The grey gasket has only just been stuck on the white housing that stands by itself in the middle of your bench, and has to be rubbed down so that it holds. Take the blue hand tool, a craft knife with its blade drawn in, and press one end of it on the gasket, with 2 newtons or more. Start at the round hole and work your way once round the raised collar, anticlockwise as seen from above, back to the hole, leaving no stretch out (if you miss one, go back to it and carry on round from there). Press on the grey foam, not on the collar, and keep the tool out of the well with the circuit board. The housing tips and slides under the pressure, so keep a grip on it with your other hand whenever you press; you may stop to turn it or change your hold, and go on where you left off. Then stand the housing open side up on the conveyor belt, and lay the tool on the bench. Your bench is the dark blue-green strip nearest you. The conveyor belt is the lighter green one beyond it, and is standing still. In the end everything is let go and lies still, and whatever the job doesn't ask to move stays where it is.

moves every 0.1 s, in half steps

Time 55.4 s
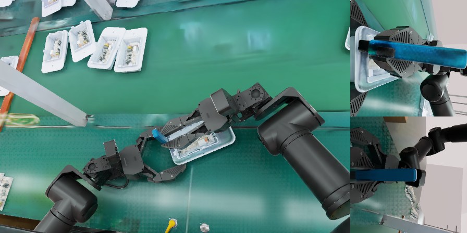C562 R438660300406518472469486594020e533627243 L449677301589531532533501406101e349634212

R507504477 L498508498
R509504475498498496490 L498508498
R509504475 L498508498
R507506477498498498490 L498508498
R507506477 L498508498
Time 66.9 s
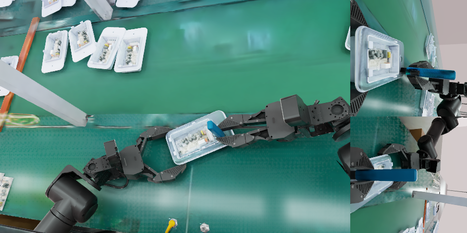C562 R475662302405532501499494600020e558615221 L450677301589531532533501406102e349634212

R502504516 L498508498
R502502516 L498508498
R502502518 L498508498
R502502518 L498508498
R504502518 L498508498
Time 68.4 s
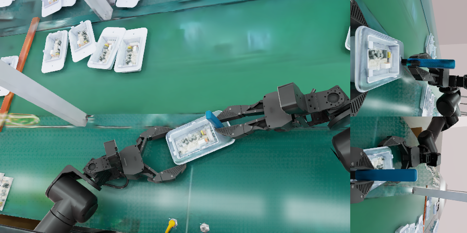C562 R474662308405532501499494600020e555618226 L450677301589531532533501406101e349634212

R504502518 L498508498
R504502518 L498508498
R504502516 L498508498
R502502516 L498508498
R502502518 L498508498
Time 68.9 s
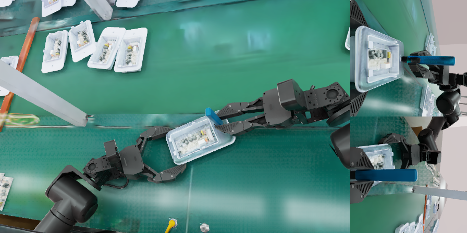C562 R474662310405532501499494600020e554618228 L450677301589531532533501406101e349634212

R504502516 L498508498
R504502516 L498508498
R504502518 L498508498
R504502518 L498508498
R504502514 L498508498
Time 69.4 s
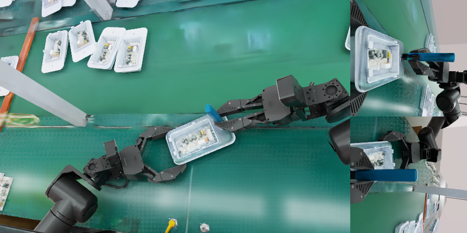C562 R474662312405532501499494600020e554618229 L450677301589531532533501406101e349634212

R503502510 L498508498
R503502508 L498508498
R503502508 L498508498
R503502508 L498508498
R503502508 L498508498
R503502508 L498508498
R503502508 L498508498
R503502508 L498508498
R503502508 L498508498
R503502508 L498508498
R503502508 L498508498
R503502508 L498508498
R507492505504500496490 L498508498
R508480503505498491490 L498508498
R516476496510492483490 L498508498
R517472492516488480490 L498508498
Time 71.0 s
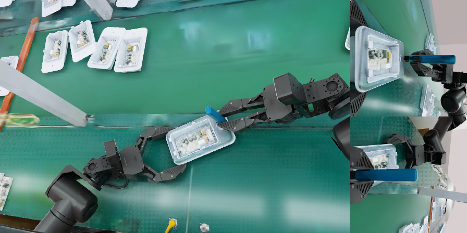C562 R476661310408540499495492600020e556615229 L450677301589531532533501406101e349634212

R513472494514488484490 L498508498
R513482492516486482490 L498502502
R517490488519484476490 L499494506
R511488493514488484490 L498494504
R511488493513488486490 L499484510
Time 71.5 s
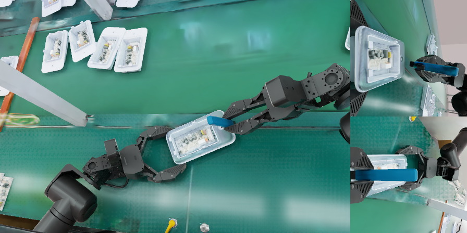C562 R481660307417556494482484597020e561609229 L450677301589533531533500406101e348634213

R515494490516486480490 L500474516
R513488492516488482490 L500470516
R509488493514488484490 L505470522
R511494493514486484490 L507474527
R511492493514486484490 L508474531
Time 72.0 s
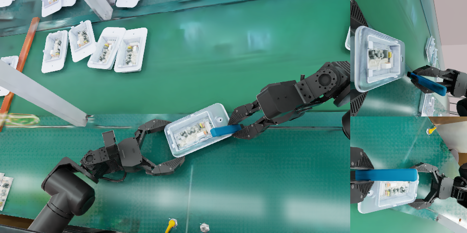C562 R485661304428569492468479592020e564605229 L450674306589534532534500406101e349635216

R505490495511492489490 L507480521
R506490497509492489490 L507484521
R507494495511490487490 L509486525502498498490
R509492495513488486490 L510484531
R509492495513488488490 L509486529
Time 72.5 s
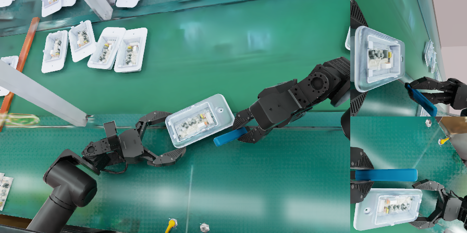C562 R488662301438578491459477588020e566602229 L451673312588534533535500406101e351636220

R507492495513490488490 L508486531
R507492493513490486490 L510488531
R505492495511490487490 L510488531502498498490
R505492495511490489490 L510488531
R504492498509492493490 L507486523
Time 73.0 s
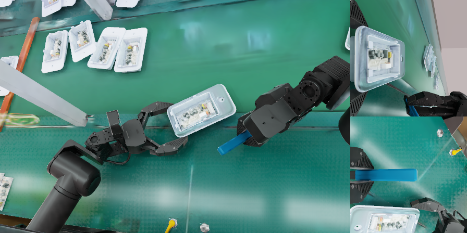C562 R490663299448585493450477583020e567600228 L452672319588534534536500407101e354638225

R506492497509492491490 L507486523
R505494495511490489490 L509490527
R505494495511488489490 L510490531502498498490
R505494495511490489490 L508488531
R504492498509492491490 L507488527
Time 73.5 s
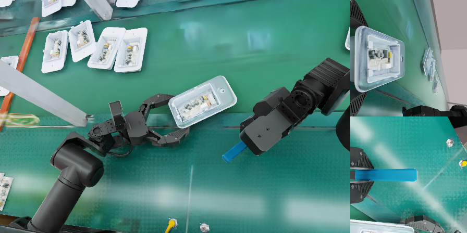C562 R493664297457590494442477578020e569598227 L453672326587534535537500407101e356639230

R504494498509490489490 L507488527
R506496497511490487490 L507490529
R505494495511490489490 L508490531504498498490
R507494493511488489490 L510490531
R504494498509490491490 L509488523
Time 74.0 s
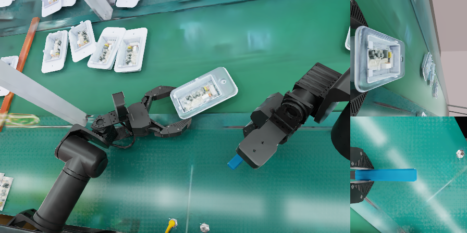C562 R495665295468595497434480573020e569596227 L455673332587534536538500408101e360640235

R502494498509490491490 L507488525
R505496495511490487490 L507490529
R507498493512488484490 L510490531
R505498495513488486490 L507488529502498498490
R505500495511488487490 L507490529
